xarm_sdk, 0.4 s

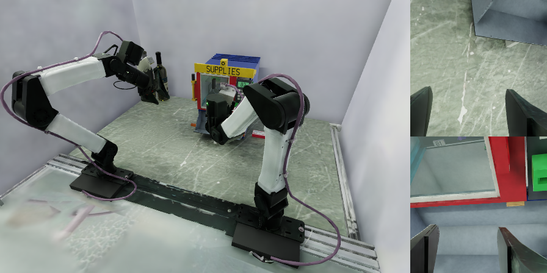R 342 -36 185, 99 13 -2, 12 -97 -23, 43. L 266 193 239, 72 -29 -63, 10 -85 52, 56. Camera -447 -266 627, 77 29 -58, 35 -94 0
right.set_servo_cartesian([341.7, -36.2, 185.2, -94.1, -77.0, -78.6])
right.set_gripper_position(423)
left.set_servo_cartesian([266.4, 192.7, 238.8, 140.5, -35.6, 32.6])
left.set_gripper_position(548)

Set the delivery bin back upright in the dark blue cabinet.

right.set_servo_cartesian([325.7, -22.3, 140.4, -108.2, -78.6, -65.8])
right.set_gripper_position(411)
left.set_servo_cartesian([266.3, 192.8, 238.6, 140.5, -35.6, 32.6])
left.set_gripper_position(553)
